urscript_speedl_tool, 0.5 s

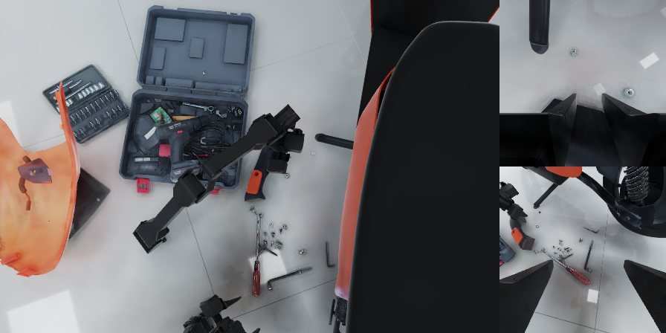R -8 943 -220, 64 65 41, 53 1 -85, 86. L 135 1161 259, 46 88 -12, -21 -2 -98, 32. Camera 1217, 0 98 18, 100 0 0

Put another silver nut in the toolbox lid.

speedl(in_tool([0.000, 0.000, 0.000, 0.00, 0.00, 0.00]), a=5) # right
rq_move(0) # right
speedl(in_tool([0.009, 0.087, 0.010, 0.00, -0.33, -0.01]), a=5) # left
rq_move(162) # left
